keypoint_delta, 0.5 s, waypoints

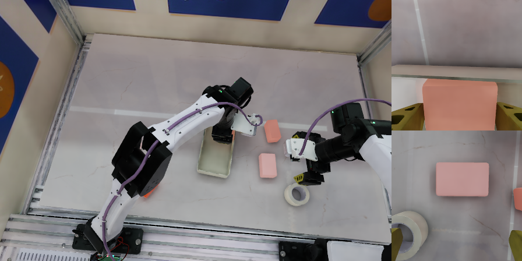R 309 699 193, -41 91 1, 4 1 100, 92. L 117 756 323, 23 97 11, -19 15 -97, 60. Camera 802, 1 92 39, 100 -1 0

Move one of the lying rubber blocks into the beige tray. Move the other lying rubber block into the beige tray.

R500500500 L503500501503498514499501489
